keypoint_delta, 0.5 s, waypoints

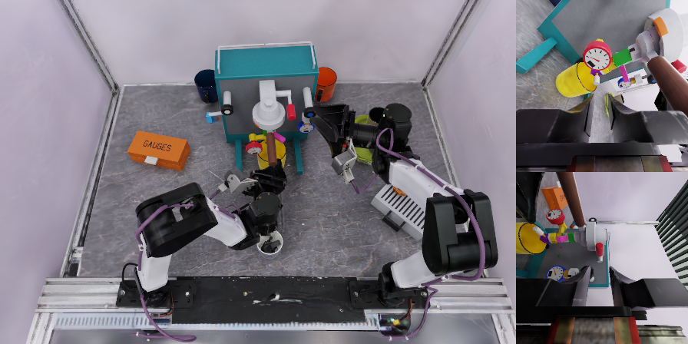R 126 676 534, -98 0 21, 0 -100 0, 39. L 22 823 483, -5 5 100, 48 -87 6, 26. Camera 952, -2 87 49, 100 2 0

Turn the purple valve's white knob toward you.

done
